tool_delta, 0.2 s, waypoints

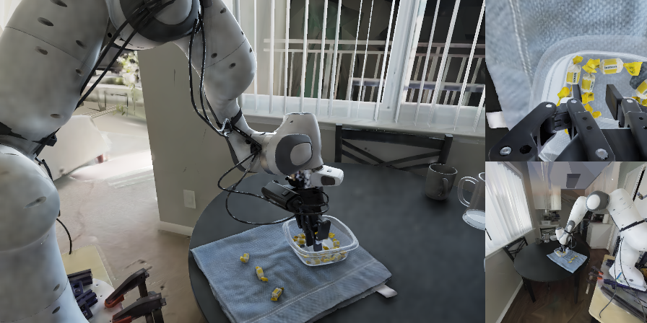R 185 551 684, 15 97 -19, -37 24 90, 30. Camera 602, 0 42 91, 100 0 0

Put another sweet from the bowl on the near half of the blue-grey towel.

R491499508501500500501
